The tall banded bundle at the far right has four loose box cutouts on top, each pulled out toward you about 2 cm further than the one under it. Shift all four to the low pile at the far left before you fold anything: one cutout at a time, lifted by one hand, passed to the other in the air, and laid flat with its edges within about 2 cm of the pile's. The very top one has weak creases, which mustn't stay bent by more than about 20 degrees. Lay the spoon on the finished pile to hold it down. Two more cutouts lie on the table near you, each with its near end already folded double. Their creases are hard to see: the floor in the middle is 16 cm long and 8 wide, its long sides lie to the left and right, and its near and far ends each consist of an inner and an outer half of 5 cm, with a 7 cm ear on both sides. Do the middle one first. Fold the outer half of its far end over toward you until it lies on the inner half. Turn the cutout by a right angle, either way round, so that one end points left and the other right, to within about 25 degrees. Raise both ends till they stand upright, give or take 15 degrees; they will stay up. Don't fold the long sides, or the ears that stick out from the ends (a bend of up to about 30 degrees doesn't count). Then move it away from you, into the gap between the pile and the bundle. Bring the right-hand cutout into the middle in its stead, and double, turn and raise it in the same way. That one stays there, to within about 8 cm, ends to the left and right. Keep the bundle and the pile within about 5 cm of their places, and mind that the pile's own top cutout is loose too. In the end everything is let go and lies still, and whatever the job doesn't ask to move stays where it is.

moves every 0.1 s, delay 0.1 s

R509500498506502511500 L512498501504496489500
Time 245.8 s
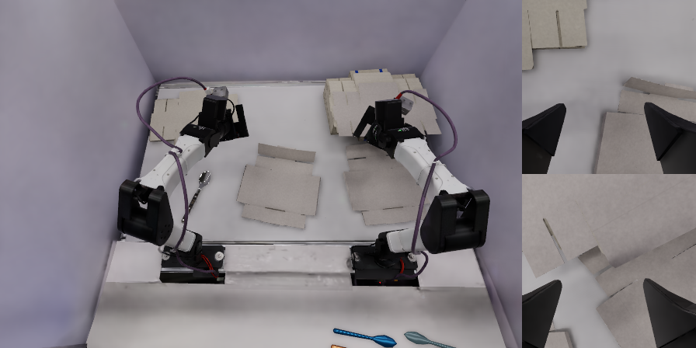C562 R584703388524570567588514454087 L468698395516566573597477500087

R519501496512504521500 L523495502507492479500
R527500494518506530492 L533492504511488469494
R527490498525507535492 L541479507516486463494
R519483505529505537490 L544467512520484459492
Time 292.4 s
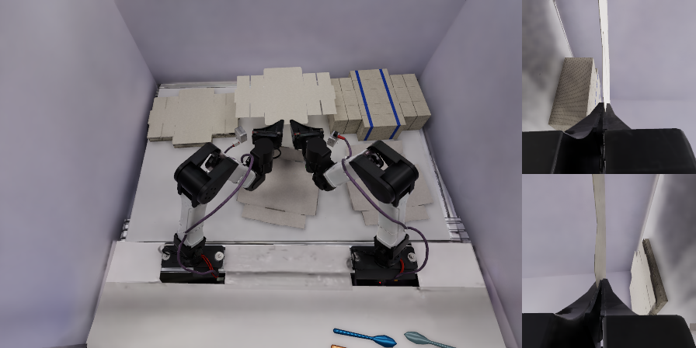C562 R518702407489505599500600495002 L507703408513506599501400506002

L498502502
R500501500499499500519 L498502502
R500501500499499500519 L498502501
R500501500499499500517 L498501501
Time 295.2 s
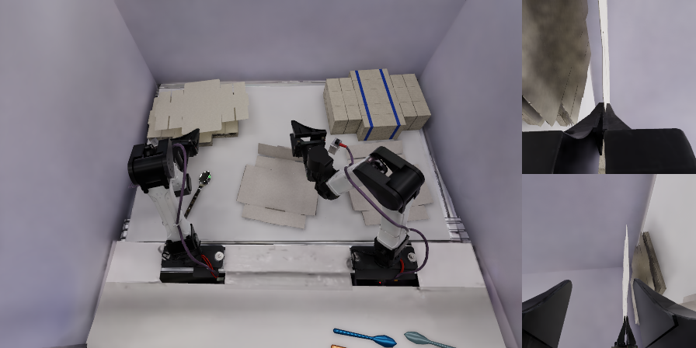C562 R518701399488505599500600495066 L426718410503511599498401511002

R499502500 L473497499505508502499
L485496498504507502499
R500502500 L497495498504507502499
R500502500 L502495498503505503499
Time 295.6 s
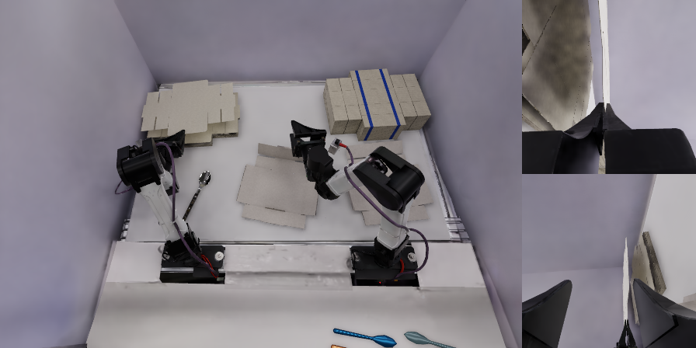C562 R518701399488505599500600495066 L415719410506509599498400509002

R500502500 L502496498503504502499
L501496498503502502499
L500496498503502502499
L499496499503501502499
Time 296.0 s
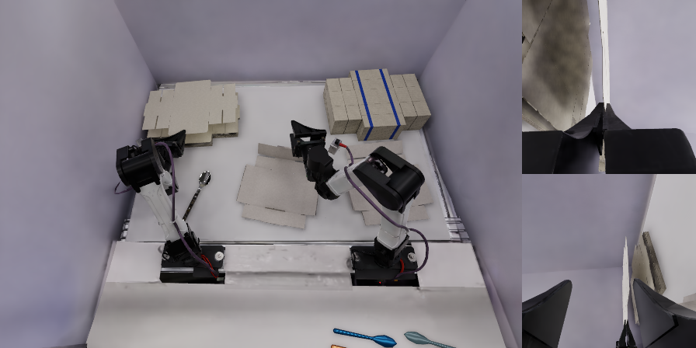C562 R518701399488505599500600495066 L416718410509508599499400508002

L499496499502501502499
L498497499
L499497500
L499498500
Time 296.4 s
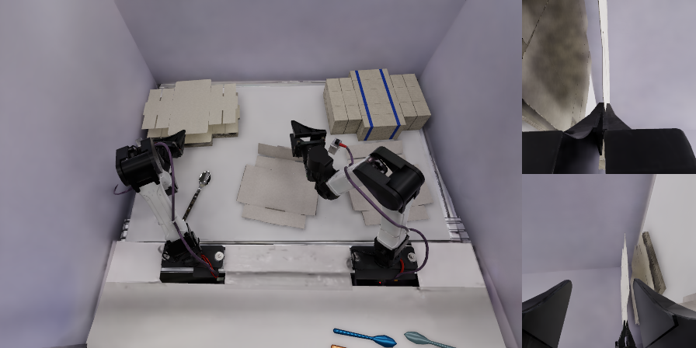C562 R518701399488505599500600495066 L416718410510507599500400507002

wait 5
L501503500
L502508499499499500499
L503514499497499500499
L503520499495499499499
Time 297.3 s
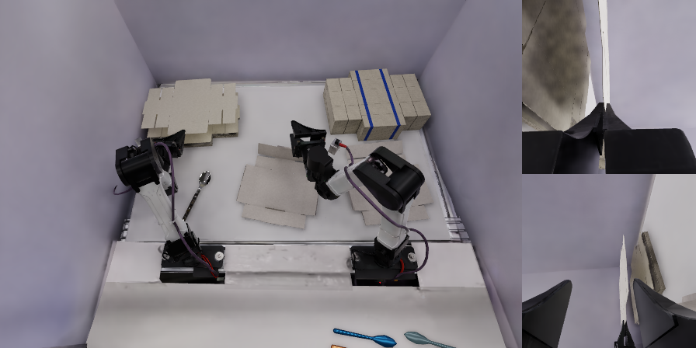C562 R518702399488505599500600495066 L416718410510506599501400506002

L503526499494499499499
L503529499493499499499
L505524501488499499521
L506516502484499499521
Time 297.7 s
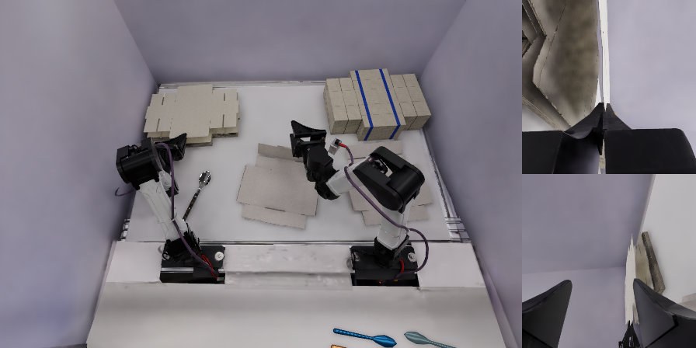C562 R518702399488505599500600495066 L416723409510511599500401511002

L506510502477499499519
L508506502473499498500
L509507498468499498500
L510518492463499497500
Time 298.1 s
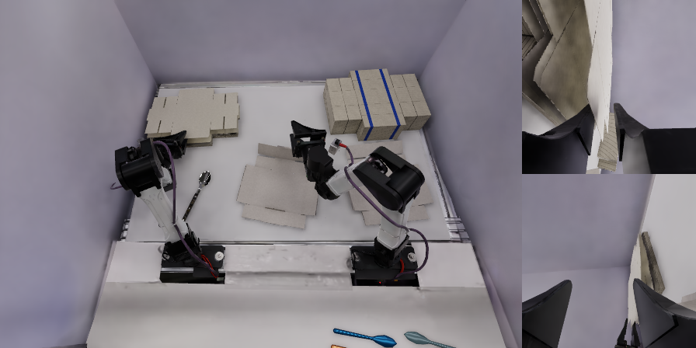C562 R518702399488505599500600494066 L416720412509525596501403525022

L510530482458499496500
L511534475457499495500
L511533466459499495500
L512528460462499496500
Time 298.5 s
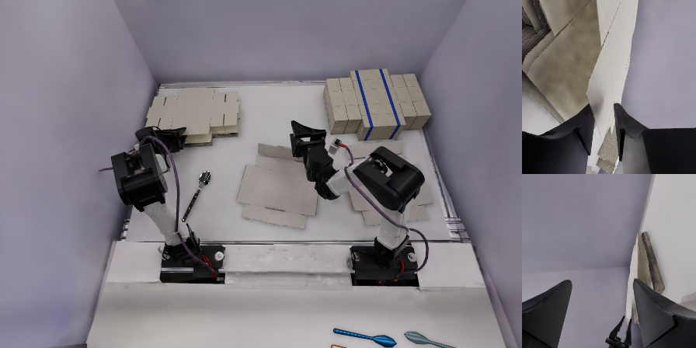C562 R518702399488506599500600494066 L416722411509549587500413549022

L513520453471503500500
L513512449479507504500
L514508448486517513510
L516508448490526519510
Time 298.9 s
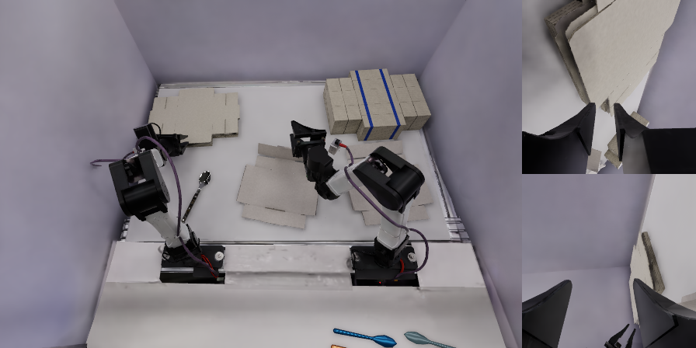C562 R518702399488506599500600494066 L418723403510565575503424565023

L516513445491532523514
L518516443491535524507
L519517441491537525512
L520516441492538526507
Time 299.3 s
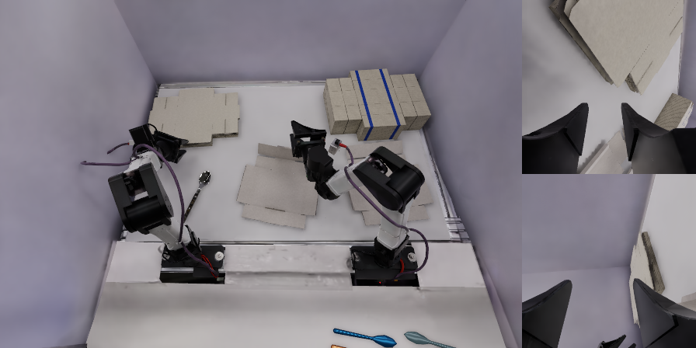C562 R518702399488506599500600494066 L420720393512568572538430560039

L519518441492539526505
L519520441492539526500
L519524441492539525500
L520525441492540525500
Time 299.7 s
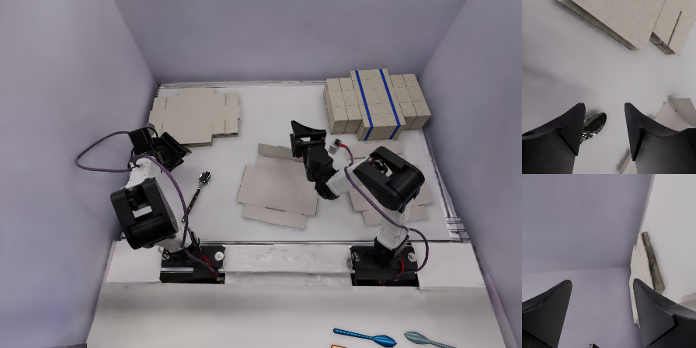C562 R518702399488506599500600494066 L422719382515572568574446541044

L521525442492540525500
L520524443492540526500
L520524443492540526500
L518525442492539527500
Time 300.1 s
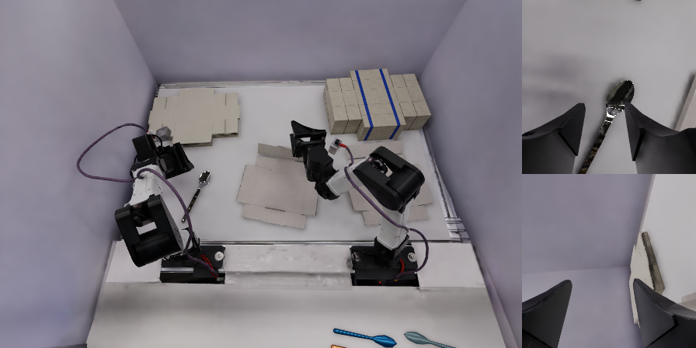C562 R518702399488506599500600494066 L425721371518576563595470510044

L515525444491535525500
L513526447491532524500
L510524455490525518500
L507524461489518513500
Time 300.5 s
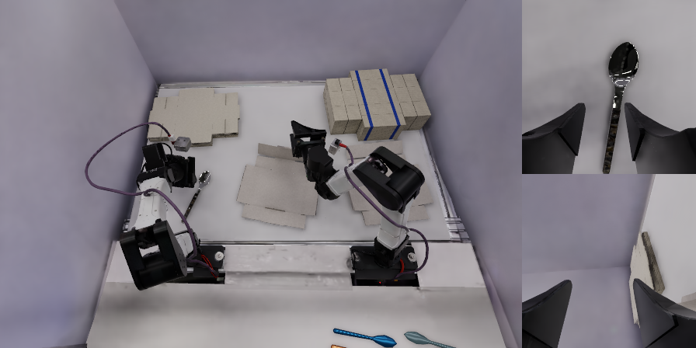C562 R518702399488506599500600494066 L428723362517579559597496478044

L505522469489511507500
L505521473489506504500
L506519475489504501500
L507518477490502500500
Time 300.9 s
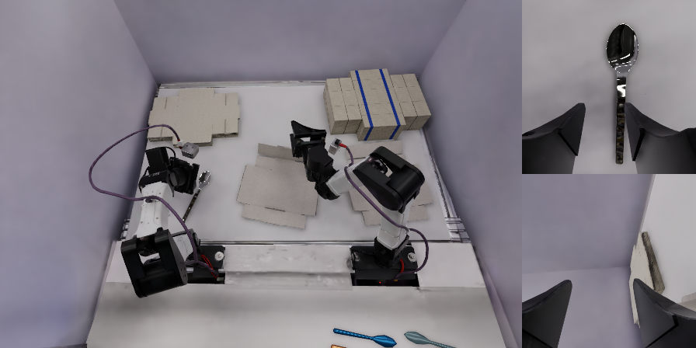C562 R518702399488506599500600494066 L428724359516581557594505467044

L507518477490501499500
L507517478490501499500
L507515480491501499500
L504510486493500499500
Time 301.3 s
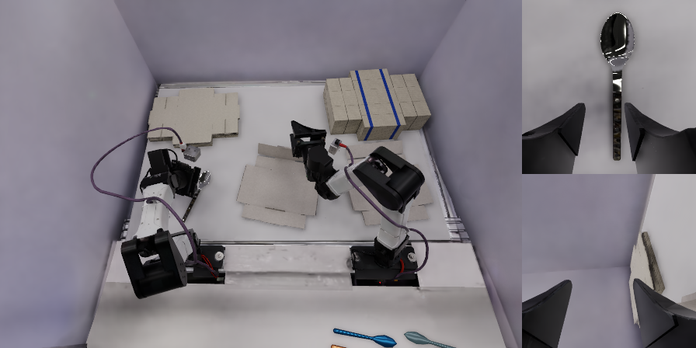C562 R518702399488506599500600494066 L429726355516583553594504466044

L502505493496500499500
L501502497
hold
hold
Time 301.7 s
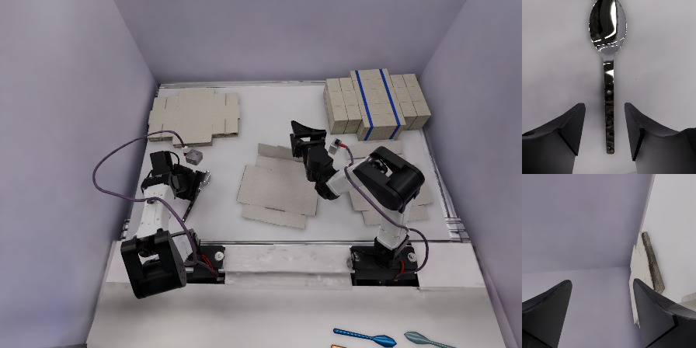C562 R518702399488506599500600494066 L430728352517586549594502465044

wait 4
L501508502
L503517502
L504523503501501500500
L503524506
L501516510504500501500
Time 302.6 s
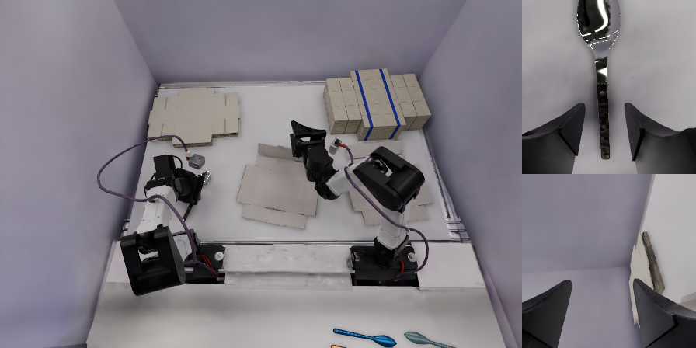C562 R518702399488506599500600494066 L431734350518587546593499464044

L498510512505499501500
L498506512505499501500
L498506511505499501500
L498504509504499501500
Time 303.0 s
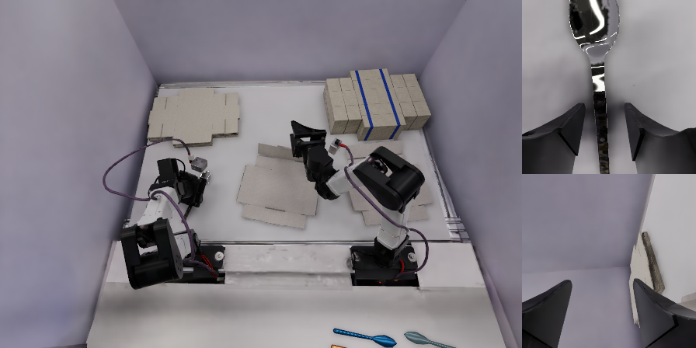C562 R518702399488506599500600494066 L432739351518587546593500463044

L498502507503499500500
L499500506502499500460
L499500504501499500460
L499500504501499500468
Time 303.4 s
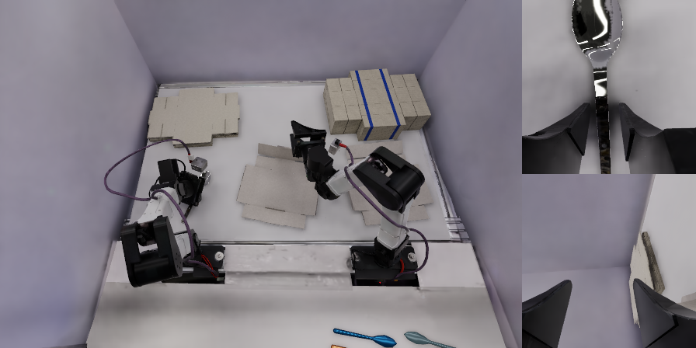C562 R518702399488506599500600494066 L432739352518586548593500464012

L498500504501500501489
L498501503501500501489
L498500503501500501489
L498481503
L498462503
L498450512
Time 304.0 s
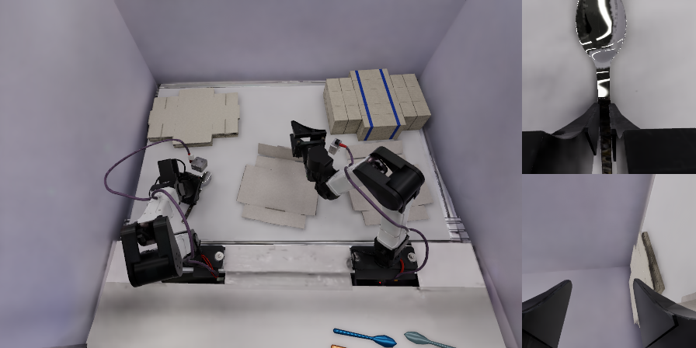C562 R518702399488506599500600494066 L432739352518586548593500464012

L497444523502499501490
L497459537501498500490
L497477545498497499490
L496491557497496499490
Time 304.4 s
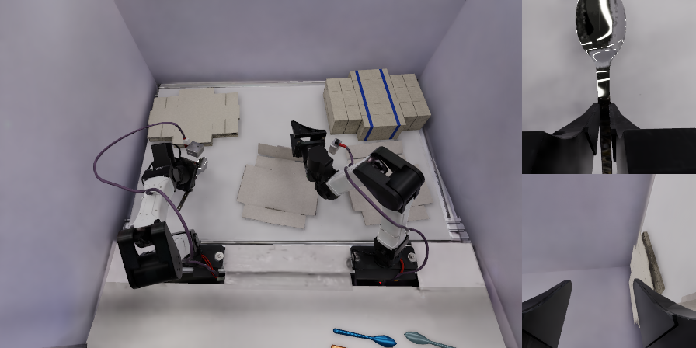C562 R518702399488506599500600494066 L430725361517585550593503464012

L494492569500496500490
L493489580504495501490
L492486587507495501490
L491485588507495501490
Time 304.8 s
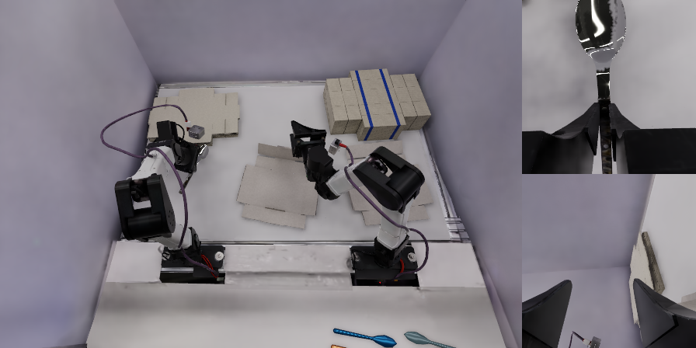C562 R518702399488506599500600494066 L429727378517588544594499466012

L491486587507495501490
L492487585506495501490
L493488582505495500490
L494489580504495500490
